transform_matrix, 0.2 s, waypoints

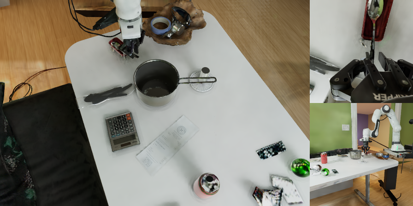R 488 43 57, 0 0 -100, -79 61 0, 29. Camera 1125 140 823, -46 0 -89, -2 100 1
matrix: -0.611 -0.791 0.002 0.488 -0.791 0.611 -0.001 0.043 -0.001 -0.002 -1.000 0.057; gripper: 0.029

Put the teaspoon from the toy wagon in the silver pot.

matrix: -0.613 -0.790 0.002 0.494 -0.790 0.613 0.000 0.043 -0.001 -0.002 -1.000 0.054; gripper: 0.028
